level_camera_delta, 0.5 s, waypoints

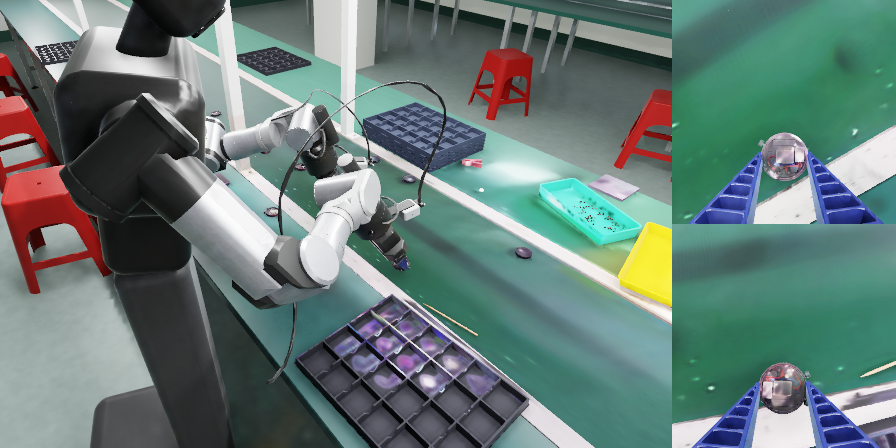R 155 730 828, 50 82 27, 48 -1 -88, 41. L 23 734 1045, 40 91 6, 13 0 -99, 41. Camera 788, 0 60 80, 100 0 0

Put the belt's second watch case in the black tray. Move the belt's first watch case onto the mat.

R484494442500522503488 L461496429500500500487
